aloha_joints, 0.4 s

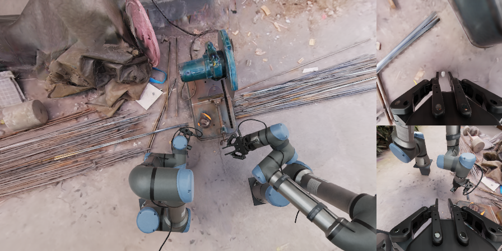R joints -58 -68 -145 -36 131 -61, 262 -119 322, -12 70 -70, 98 17 0, 29. L joints -104 -120 -138 -10 90 19, 356 106 18, 3 -1 -100, -55 -83 0, 27. Camera 252 84 1467, 15 -3 -99, -18 -98 0
[-1.809, -2.096, -2.415, -0.167, 1.566, 0.332, 0.31, -1.019, -1.193, -2.532, -0.631, 2.293, -1.071, 0.33]

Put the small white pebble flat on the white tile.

[-1.810, -2.114, -2.412, -0.152, 1.566, 0.332, 0.30, -1.019, -1.193, -2.532, -0.631, 2.293, -1.071, 0.33]
